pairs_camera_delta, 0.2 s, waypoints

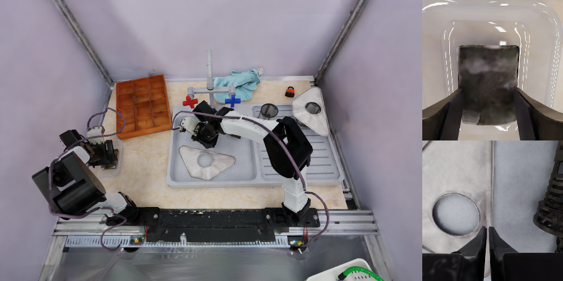R -21 22 892, -39 35 85, 25 -85 47, 5. L -456 82 911, -2 -6 100, 99 -12 2, 56. Camera 855, -3 -49 -87

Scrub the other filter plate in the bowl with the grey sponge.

R: position x=-1 y=+0 z=+0 rotation rx=+0.1 ry=+0.1 rz=+0.1 grip=+1 | L: position x=+0 y=-5 z=-1 rotation rx=+1.4 ry=+0.6 rz=+1.2 grip=-10
